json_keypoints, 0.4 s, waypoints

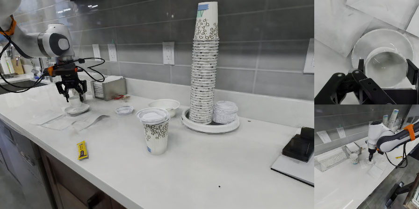R 572 283 66, 2 1 -100, -59 81 -1, 64. Camera 134 -579 341, 74 58 -34, 60 -80 -5
{"arm": {"points": [569.1, 282.1, 185.7, 596.3, 248.9, 66.0, 546.7, 316.8, 65.5]}}

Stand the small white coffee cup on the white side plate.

{"arm": {"points": [580.2, 284.2, 185.1, 592.5, 266.2, 65.0, 566.2, 302.2, 65.2]}}
